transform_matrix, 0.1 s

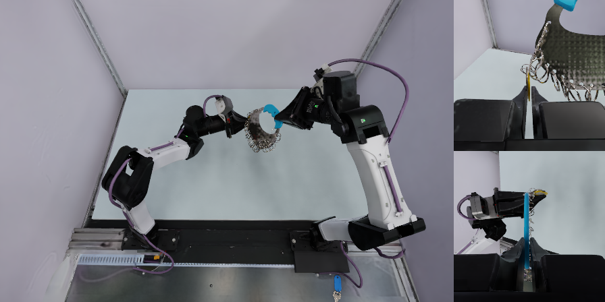R 275 -134 401, 64 53 -56, 1 -73 -68, 6. L 357 -51 275, 27 -96 9, -96 -27 2, 4. Camera -184 8 967, 52 2 -86, 1 -100 -1
right matrix: 0.768 0.011 0.641 0.275 -0.432 -0.730 0.530 -0.134 0.473 -0.684 -0.555 0.401; gripper: 0.006
left matrix: -0.010 -0.961 0.275 0.357 0.092 -0.275 -0.957 -0.051 0.996 0.015 0.091 0.275; gripper: 0.004

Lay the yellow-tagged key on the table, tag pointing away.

right matrix: 0.769 0.023 0.639 0.274 -0.427 -0.726 0.539 -0.132 0.476 -0.687 -0.549 0.403; gripper: 0.000
left matrix: -0.008 -0.958 0.286 0.358 0.088 -0.285 -0.954 -0.050 0.996 0.018 0.087 0.274; gripper: 0.000
